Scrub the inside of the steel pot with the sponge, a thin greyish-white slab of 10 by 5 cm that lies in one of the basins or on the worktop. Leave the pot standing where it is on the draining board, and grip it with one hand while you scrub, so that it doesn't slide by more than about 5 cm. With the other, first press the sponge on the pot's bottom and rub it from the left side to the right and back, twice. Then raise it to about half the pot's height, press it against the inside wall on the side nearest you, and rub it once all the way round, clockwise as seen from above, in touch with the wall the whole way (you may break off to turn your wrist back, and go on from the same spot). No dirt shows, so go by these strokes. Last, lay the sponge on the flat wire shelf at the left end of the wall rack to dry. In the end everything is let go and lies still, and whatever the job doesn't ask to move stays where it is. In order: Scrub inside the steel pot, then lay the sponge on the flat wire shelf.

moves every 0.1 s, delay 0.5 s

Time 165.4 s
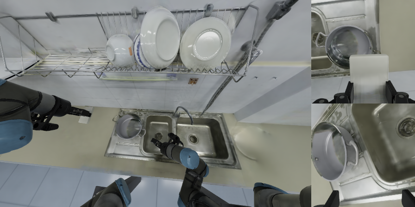C558 R494678276450581530569559458088 L396603304503597523401500512047

L483430519503500500490
L486441528
L490451537
L495469552498500500490
L499480560497500500490
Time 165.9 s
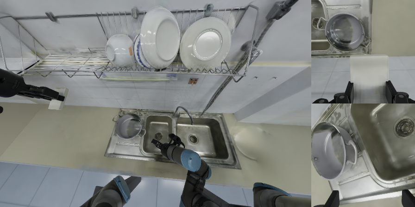C558 R494677275450581530569558458088 L388568309502595531400500506047

L503495566495500500490
L504503566494500500490
L504516555492500500490
L503522545492500500490
L502529526492500501490
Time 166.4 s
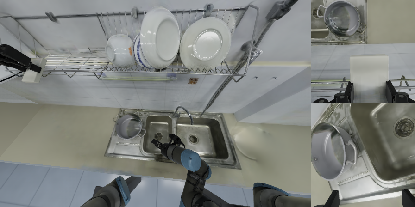C558 R495677275450581530570558458088 L384548328502595530400500507047

L501530517493500501490
L501528506494500501490
L500524505496500500490
L500517502
L500511501
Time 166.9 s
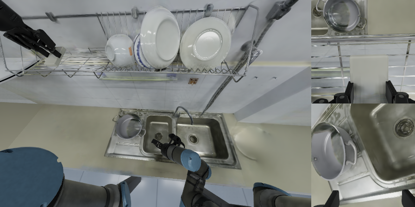C558 R495677275450581530570558458088 L385553350502598521400500506047

L501504500
hold
hold
hold
L500501500500500500531
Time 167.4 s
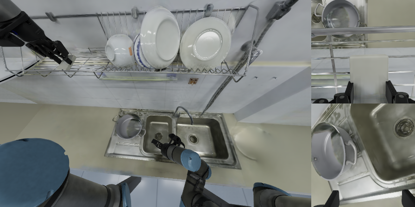C558 R495677275450581530570558458088 L385563353501599514400500506047

L500501500500500500531
L500500500500500500531
L500499501500500500522
L500495500501500500515
L500492500501500500505
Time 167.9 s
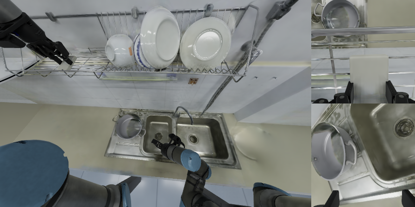C558 R495677275450581530570558458088 L385564352501599514400500506047

L500482499503500500508
L500474498504500500500
L499470490506500499500
L499468481507500499500
L497473465507500499500
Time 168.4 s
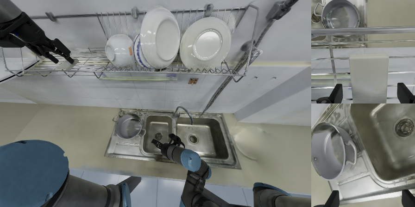C558 R495677275450581530570558458088 L386563352501599515400500506083

L497478456507501500500
L495488441507501500500
L495494434506500500500
L495499434505500500500
L496499442504500500500
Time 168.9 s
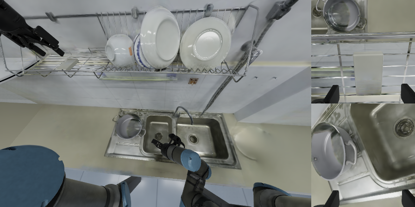C558 R495677275450581530570558458088 L385551348502597522400500506087

L497500455504500500500
L497499465503500500500
L499500482
L499500493
hold
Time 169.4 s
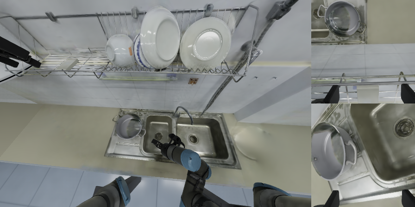C558 R495677275450581530570558458088 L383547318502595532400500507087

hold
hold
hold
hold
hold
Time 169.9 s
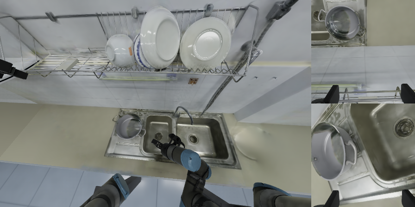C558 R495677275450581530570558458088 L383547309502594534400500507087

hold
hold
hold
hold
hold
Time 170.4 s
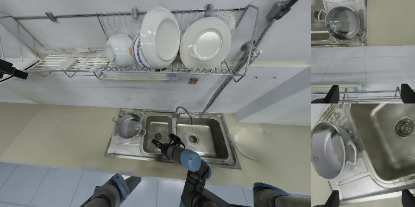C558 R495677275450581530570558458088 L383547309502594534400500507087

hold
hold
hold
hold
hold
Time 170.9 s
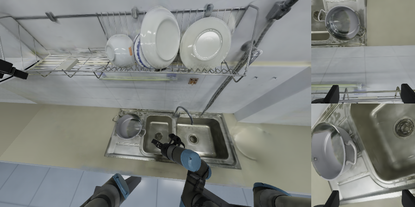C558 R495677275450581530570558458088 L383547309502594534400500507087

done
